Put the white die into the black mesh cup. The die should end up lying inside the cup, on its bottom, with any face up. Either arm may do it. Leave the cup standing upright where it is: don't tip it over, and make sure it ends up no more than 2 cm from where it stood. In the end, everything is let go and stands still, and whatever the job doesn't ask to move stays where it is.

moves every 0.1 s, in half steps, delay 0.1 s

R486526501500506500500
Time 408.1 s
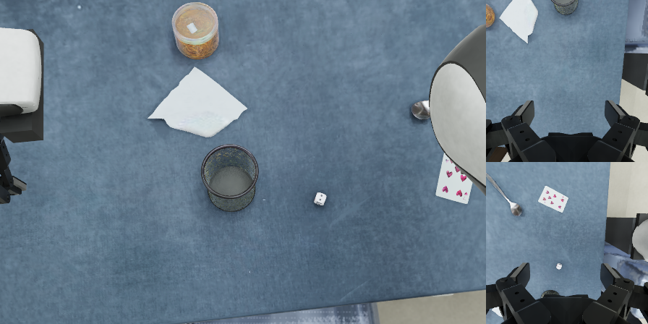C571 R562645309501600497508497400085e570558193 L437639304501600505509505401085e446559182

R470552500500512500500
R450590503502516500460
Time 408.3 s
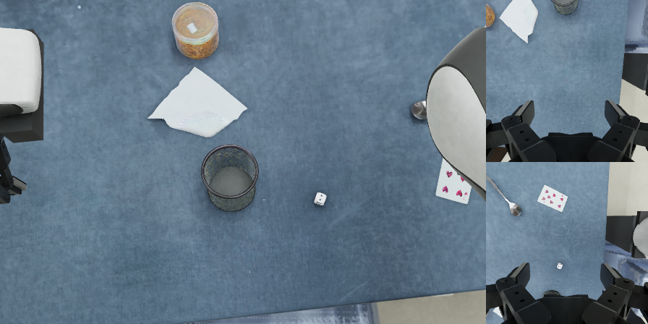C571 R560649309501600497504497400085e569557195 L437639304501600505509505401085e446559182

R440602504502520500460
R440608504502522500463
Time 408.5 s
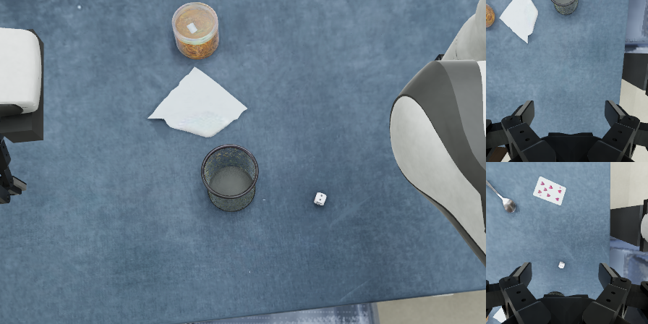C571 R554660309500600498496498400072e568555199 L437639304501600505509505401085e446559182

R440606504502522500473
R443606506504522500482
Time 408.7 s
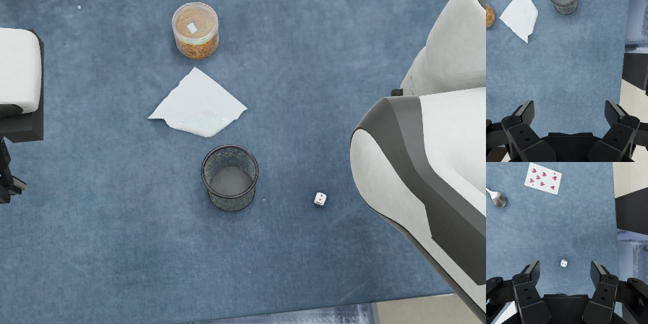C571 R549668309500600498490498401058e567553204 L437639304501600505509505401085e446559182

R444608504502522500491
R448610504502522500500
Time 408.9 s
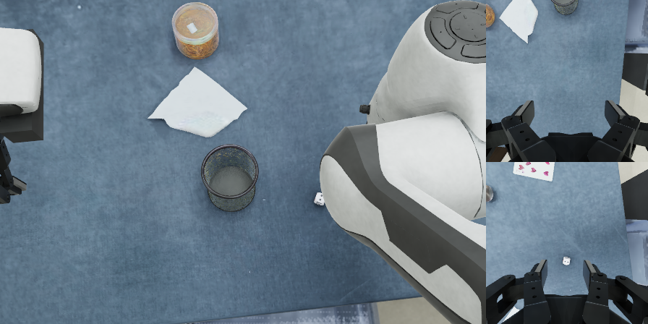C571 R542682309500600499480499402044e564551217 L437639304501600505509505401085e446559182

R450610505502522500500
R460598505502520500500
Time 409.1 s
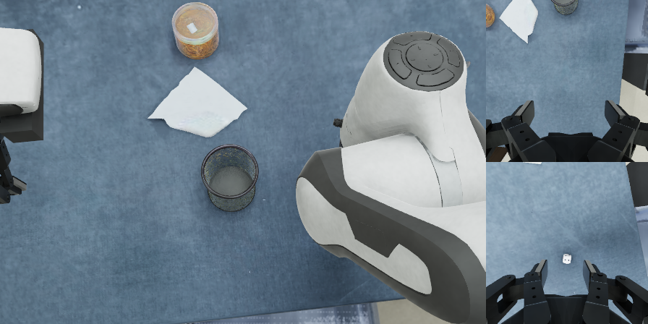C571 R537693309500600499472499404044e561550230 L437639304501600505509505401085e446559182

R470586504502516500500
R481558507502508500500
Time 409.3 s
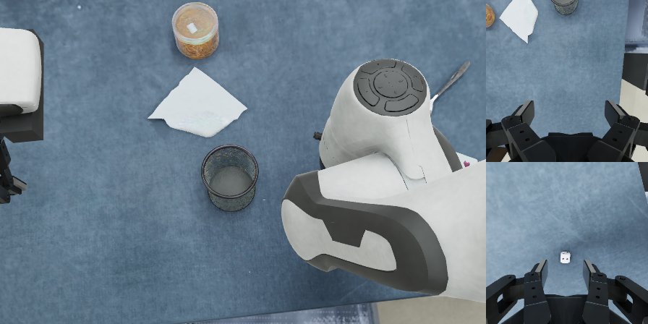C571 R534701309500600500467500406044e560551239 L437639304501600505509505401085e446559182

R486542505
R494516504
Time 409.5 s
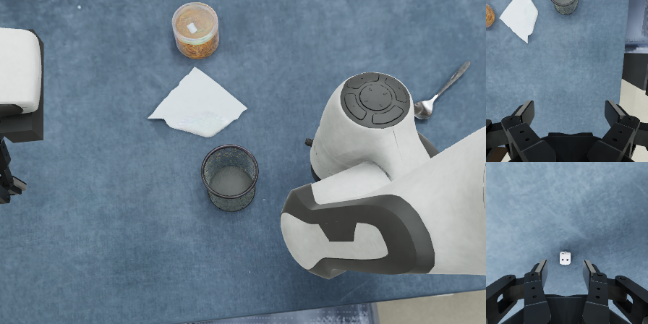C571 R532706309499600500465500406044e559553247 L437639304501600505509505401085e446559182

R498504502
hold
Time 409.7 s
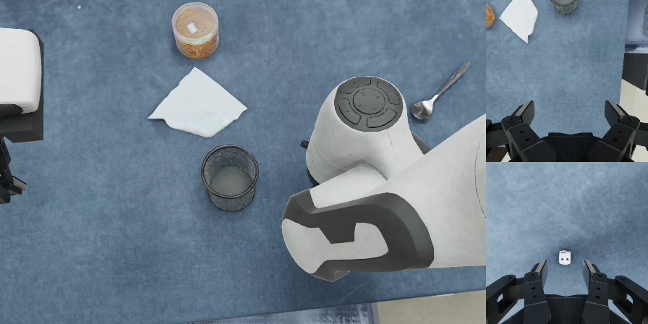C571 R531708310500600500465500406044e559553250 L437639304501600505509505401085e446559182

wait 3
R502512500
R504522500500504500500
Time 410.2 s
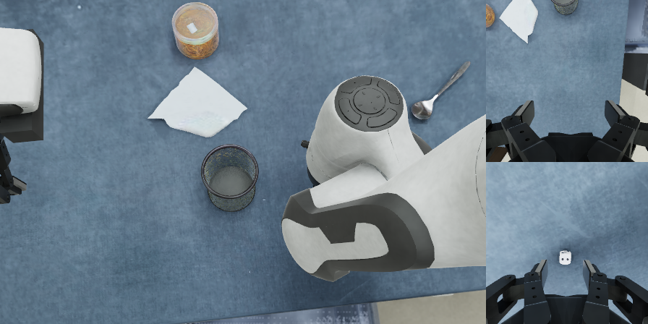C571 R532708309500600500465500406044e559554251 L437639304501600505509505401085e446559182

R502532500
R500532502
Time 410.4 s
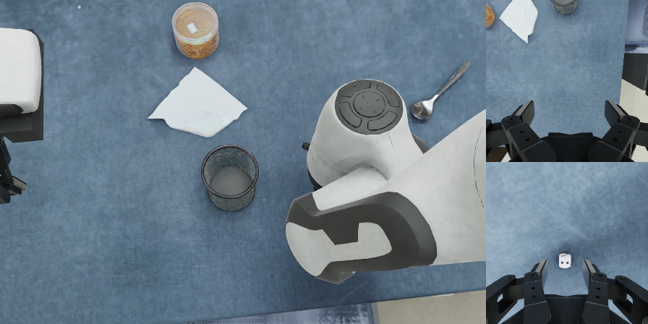C571 R532711309500600500464500407044e559555254 L437639304501600505509505401085e446559182

R498522504
R498514502
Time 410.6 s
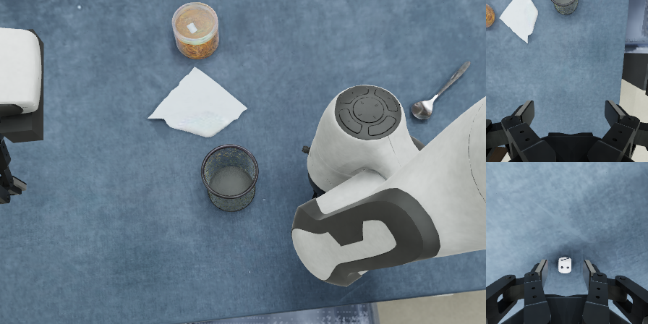C571 R532713309500600500464500407044e559556257 L437639304501600505509505401085e446559182

R498506502500500500460
R498504502500500500460
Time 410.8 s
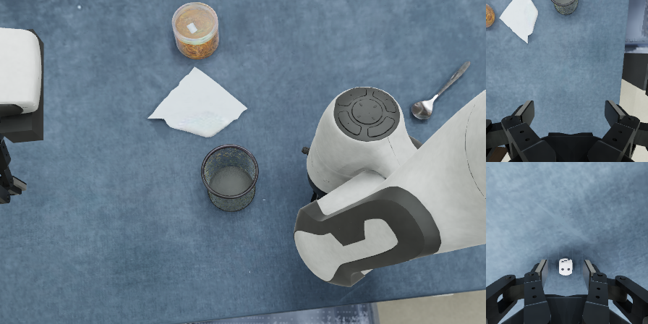C571 R532714309500600500464500407042e559556258 L437639304501600505509505401085e446559182

R498502502500500500460
R498502502500500500470
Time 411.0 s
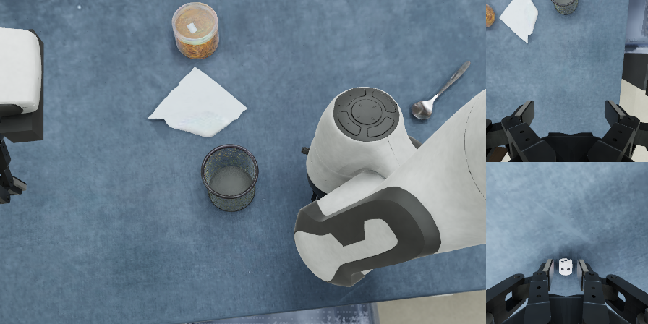C571 R532714309500600500464500407026e559556258 L437639304501600505509505401085e446559182

R498502500500500500479
R498502500500500500485
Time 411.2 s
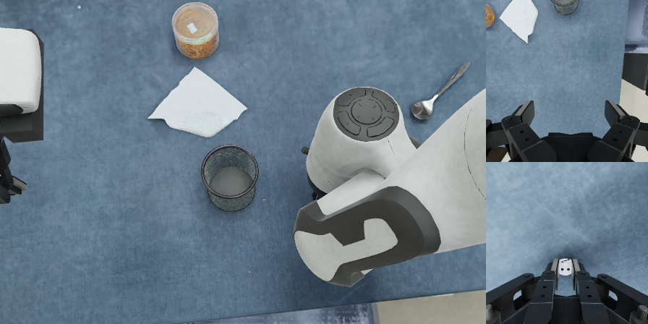C571 R532714309500600500464500407015e559556258 L437639304501600505509505401085e446559182

R498502500500500500485
R498502500500500500485
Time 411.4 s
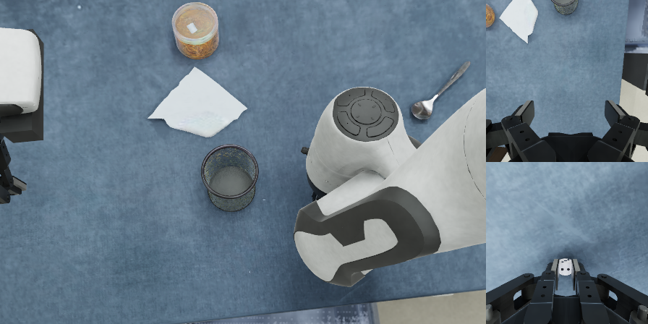C571 R532714309500600500464500407015e559556258 L437639304501600505509505401085e446559182

R494472502
R490444501
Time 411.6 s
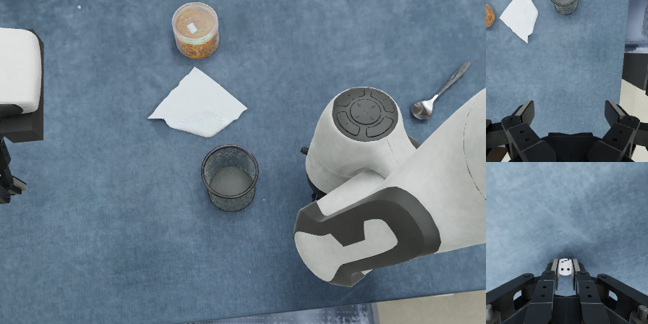C571 R532714310500600500464500407015e559556257 L437639304501600505509505401085e446559182

R472406504
R456392501
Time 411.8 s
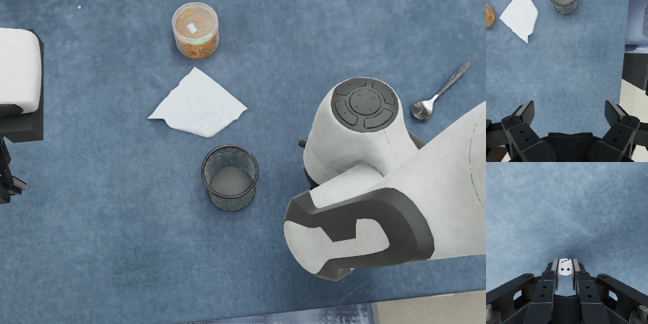C571 R530707311500600501463500407015e559554250 L437639304501600505509505401085e446559182

R429400505
R421414509
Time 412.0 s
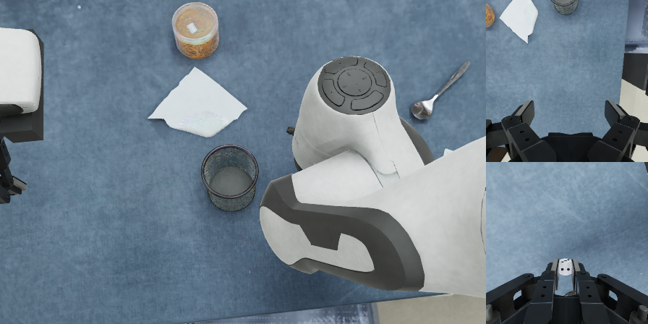C571 R524696311500600501464501407016e558551238 L437639304501600505509505401085e446559182

R409436514
R401450513
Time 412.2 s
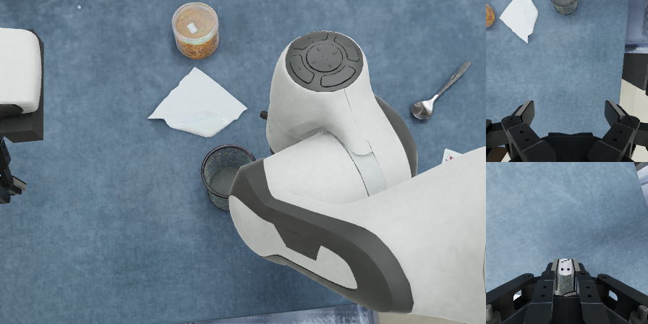C571 R515688312500600501464501407016e558551233 L437639304501600505509505401085e446559182

R405478514
R417504512
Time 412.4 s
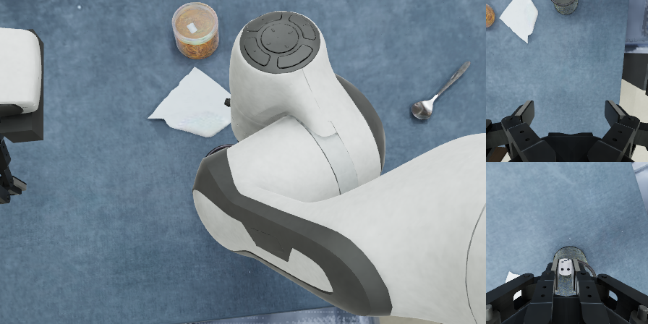C571 R502683314499600501464500407016e556551236 L437639304501600505509505401085e446559182

R449524511
R469524508
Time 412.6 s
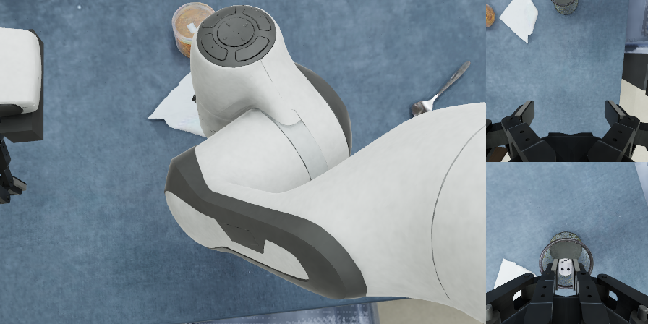C571 R497685315500600500464500407016e555552240 L437639304501600505509505401085e446559182

R492512501
hold
